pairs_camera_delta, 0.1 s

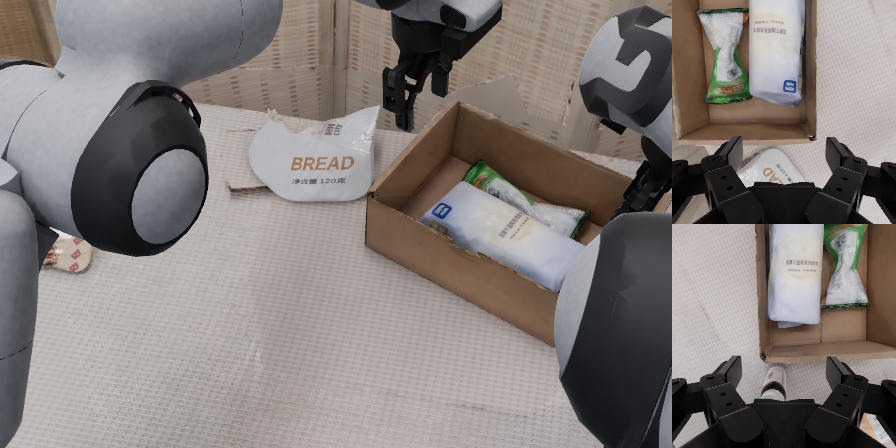R 339 -15 965, -14 56 82, 60 -61 52, 75. L 111 -152 1072, 7 67 74, -60 62 -51, 74. Camera 991, 0 -64 -77

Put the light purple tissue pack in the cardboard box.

R: position x=+1 y=-5 z=-7 rotation rx=+0.1 ry=-0.3 rz=+0.2 grip=+10 | L: position x=+0 y=-3 z=-7 rotation rx=-0.5 ry=-0.1 rz=+0.1 grip=+11
